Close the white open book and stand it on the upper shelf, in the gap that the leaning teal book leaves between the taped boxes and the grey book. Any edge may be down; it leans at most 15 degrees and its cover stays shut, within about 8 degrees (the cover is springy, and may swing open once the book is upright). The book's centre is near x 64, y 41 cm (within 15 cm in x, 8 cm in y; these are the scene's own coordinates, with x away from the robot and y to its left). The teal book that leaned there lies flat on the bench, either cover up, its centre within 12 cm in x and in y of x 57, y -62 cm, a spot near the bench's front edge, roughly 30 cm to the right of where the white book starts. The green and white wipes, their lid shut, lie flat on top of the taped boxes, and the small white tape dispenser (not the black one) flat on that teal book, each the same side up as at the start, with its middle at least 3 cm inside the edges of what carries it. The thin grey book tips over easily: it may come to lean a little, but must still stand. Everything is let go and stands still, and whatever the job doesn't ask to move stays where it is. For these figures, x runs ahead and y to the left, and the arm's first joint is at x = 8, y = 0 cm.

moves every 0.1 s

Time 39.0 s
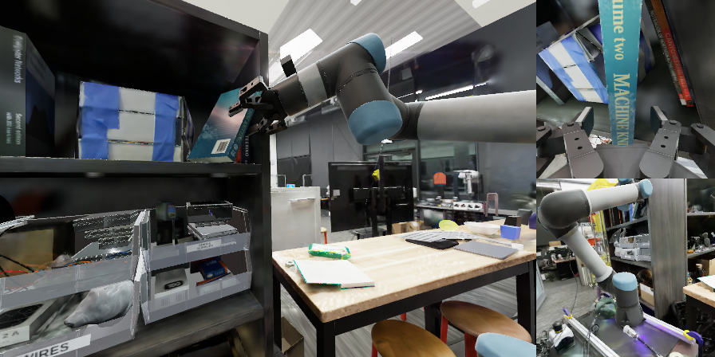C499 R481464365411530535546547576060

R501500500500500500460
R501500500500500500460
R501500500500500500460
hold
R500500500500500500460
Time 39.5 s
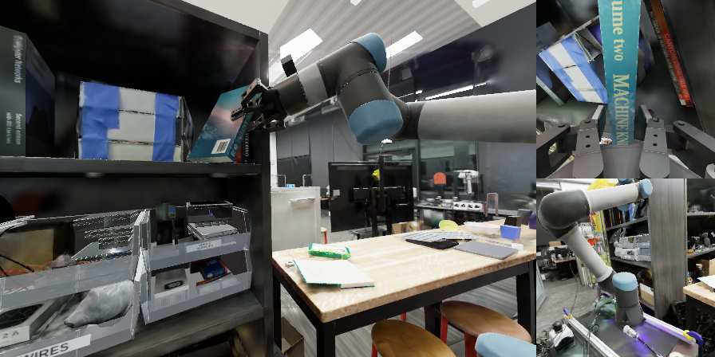C499 R482464365411530535546547575029

R500501500500500500464
R500501500500500500478
R500501500500500500480
R500501500500500500480
R500501500500500500480
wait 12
R499492497502500498490
R498484494504500496490
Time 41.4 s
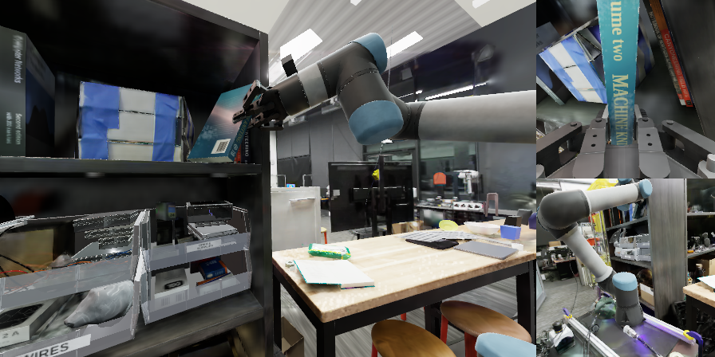C499 R482464364412530535546546576020

R505469477500502492490
R512456461496504489490
R524446449490507487490
R534439442487509487490
R531451454489508490490
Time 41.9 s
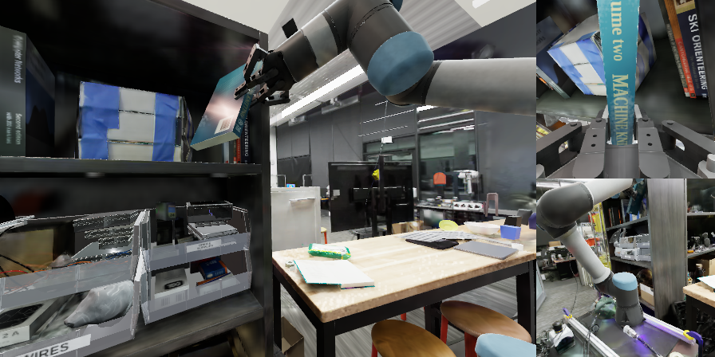C499 R486452353417542537555545571020

R536450453488509491490
R540449453486510491490
R546445449485511490490
R537455459488509492490
R541454456487509492490
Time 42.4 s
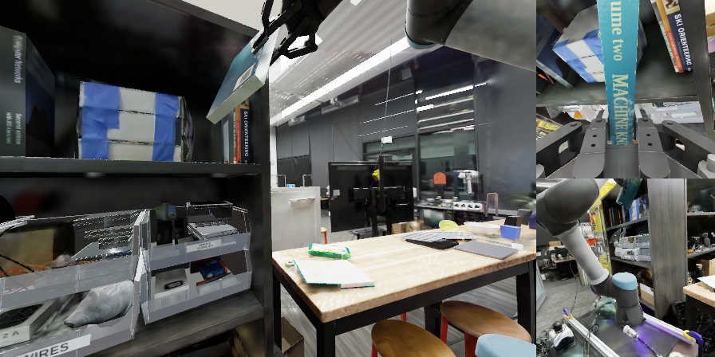C499 R497438339426556538566548558020

R546451462487511492490
R554444464486514492490
R564439478485519492490
R552452486489516494490
R556451497489519495490
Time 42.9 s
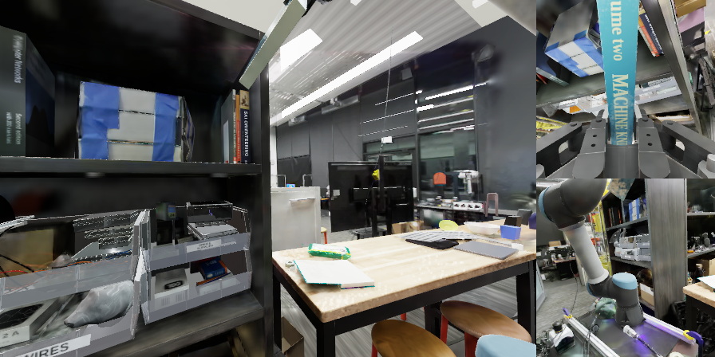C499 R513422331437567539577549540020

R541466501493514497490
R529476502495511499490
R517486502497507500490
R508492501499504500490
R504495501
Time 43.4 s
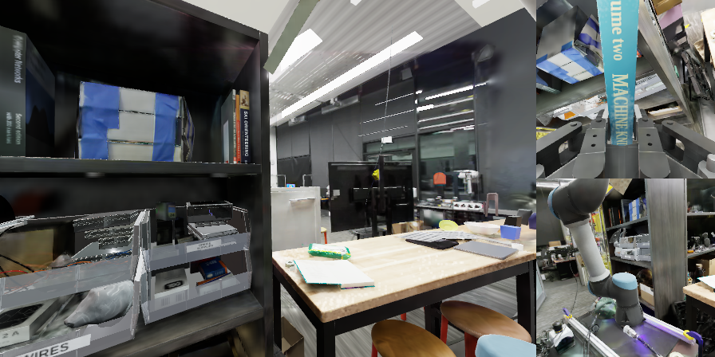C499 R521416331443571541582549529020

R502496501
R501497501
hold
hold
hold
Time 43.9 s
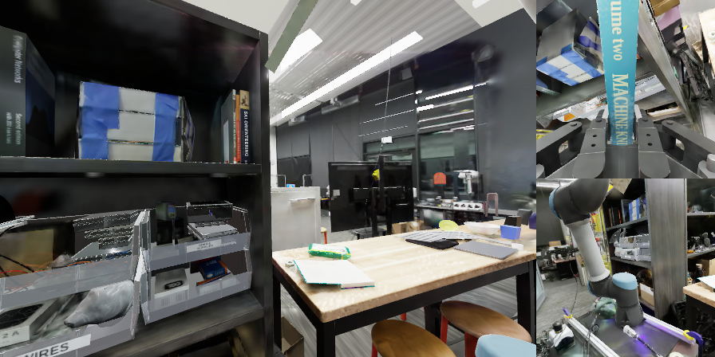C499 R521415331443571542582549529020

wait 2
R499502502
R499507510500502499490
R500515522501504497490
R502524537501508495490
R505535552501511494490
R510547566501514492490
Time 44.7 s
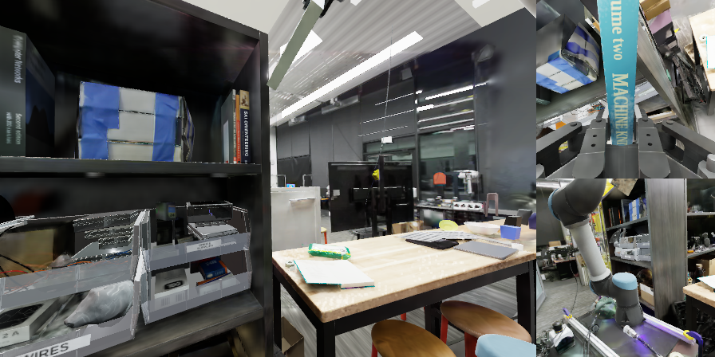C499 R521420339448572546585546524020

R518559579501517491490
R527571588501520489490
R539583594500522488490
R534567573499517491490
R543576573498518491490
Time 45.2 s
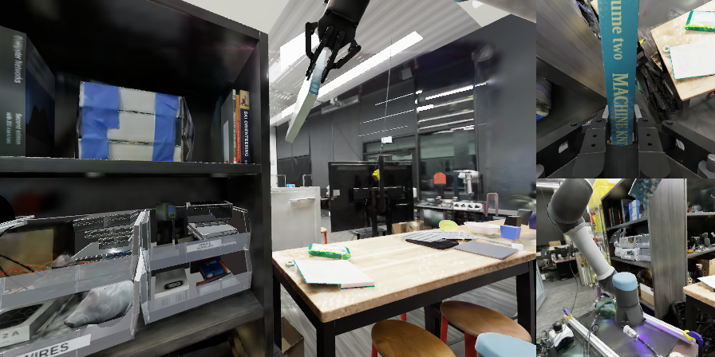C499 R529440365466577555593536506020

R553585572497518491490
R566599575496521490490
R555581558497516492490
R564588555496517493490
R570594549496518493490
